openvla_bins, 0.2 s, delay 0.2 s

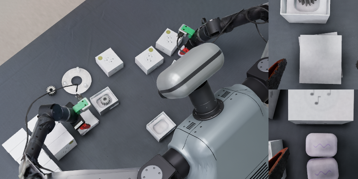R 245 -205 1558, -34 17 92, 58 -73 35, 91. L -220 118 1400, 34 16 93, 60 72 -35, 91. Camera 1390, 0 -43 -90

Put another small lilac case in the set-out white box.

129 131 134 128 128 128 230 128 128 128 128 128 128 255
